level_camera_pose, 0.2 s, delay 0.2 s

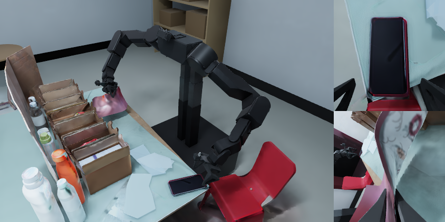R -360 778 1306, 29 42 -86, -66 74 14, 11. L 152 850 715, -55 82 -18, -29 1 96, 99. Base. Camera 893, 0 56 83, 100 0 0
R410695577529542414434574514011 L538712429445582482471501596099 B500500500

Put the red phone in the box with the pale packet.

R409704577530540413435575512008 L537717428445582482470501596099
